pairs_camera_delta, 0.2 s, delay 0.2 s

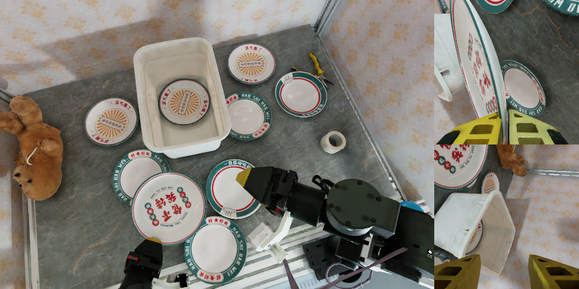R 53 69 431, -83 -24 51, -38 -42 -82, 38. L -140 221 528, 12 -48 87, -29 82 49, 4. Camera 753, 0 -30 -95

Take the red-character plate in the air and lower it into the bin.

R: position x=+13 y=+34 z=+22 rotation rx=-3.8 ry=+4.2 rz=-6.0 grip=+1 | L: position x=+24 y=-31 z=-36 rotation rx=+5.8 ry=+7.7 rz=+2.6 grip=-4
